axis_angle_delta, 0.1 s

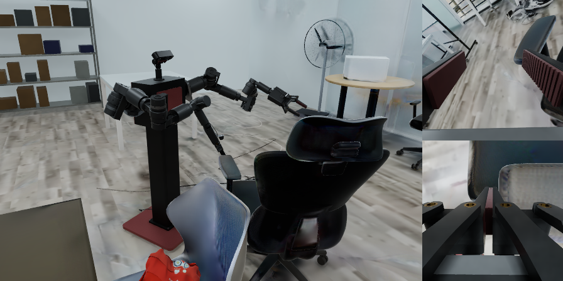R 450 -38 676, 35 32 -88, 67 -75 0, 0. L 740 365 907, 91 3 -41, -21 -83 -52, 70. Camera 1330 -1475 1393, -53 78 -34, 83 56 0

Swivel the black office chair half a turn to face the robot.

right position: 0.2 -1.5 0.0; rotation: 0.01 0.01 -1.00 1.5
left position: 0.1 0.2 0.2; rotation: -0.12 0.78 -0.62 0.7; gripper: 7.0
